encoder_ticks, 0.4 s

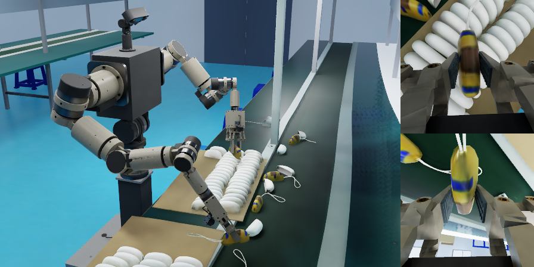R joints 157 -78 72 39 35 -75 -36, 631 -490 64, 47 24 -85, -59 80 -10, 27. L joints -130 -87 151 -96 -38 85 -26, 458 138 96, 16 -39 -90, -69 -70 18, 27. Camera 948 -1674 861, -32 88 -34, 94 34 0
3831,1158,2868,2489,2445,1198,1640,27,568,1064,3769,961,1614,3011,1751,27

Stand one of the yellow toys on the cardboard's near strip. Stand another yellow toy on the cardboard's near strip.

3831,1158,2868,2489,2445,1198,1640,0,591,1114,3796,816,1505,3013,1957,0
